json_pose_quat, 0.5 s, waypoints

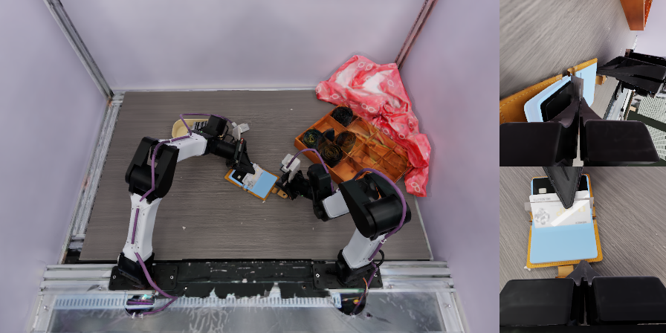R 308 -115 18, 56 74 -39, 80 -60 1, 0. L 355 -24 29, -10 -86 -49, -28 -45 85, 0. Camera -158 -29 966, 49 1 -87, -1 -100 -2
{"right": {"position": [0.308, -0.115, 0.018], "rotation": [0.245, -0.743, -0.375, -0.497], "gripper": 0.000}, "left": {"position": [0.355, -0.024, 0.029], "rotation": [0.503, 0.852, -0.145, 0.029], "gripper": 0.000}}

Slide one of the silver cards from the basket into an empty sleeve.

{"right": {"position": [0.307, -0.116, 0.016], "rotation": [0.246, -0.748, -0.374, -0.490]}, "left": {"position": [0.349, -0.031, 0.026], "rotation": [0.509, 0.848, -0.147, 0.024]}}
